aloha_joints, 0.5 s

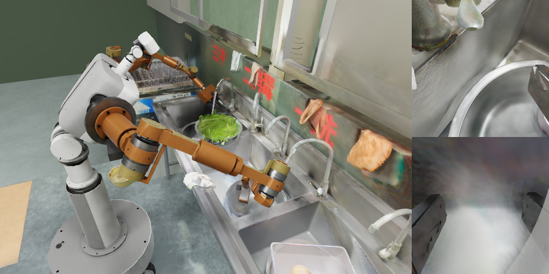R joints 12 53 -5 -74 54 29 -67, 549 -196 -185, 34 39 -85, 55 65 52, 42. L joints -36 18 15 -84 -146 23 70, 657 424 38, 48 -65 -59, -81 -59 -1, 61. Camera -18 -994 836, 31 76 -56, 93 -38 0
[-0.637, 0.310, 0.270, -1.459, -2.551, 0.396, 1.222, 0.72, 0.217, 0.924, -0.092, -1.284, 0.941, 0.499, -1.172, 0.50]

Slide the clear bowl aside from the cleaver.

[-0.646, 0.309, 0.279, -1.466, -2.540, 0.398, 1.207, 0.71, 0.216, 0.982, -0.073, -1.249, 0.921, 0.521, -1.154, 0.48]
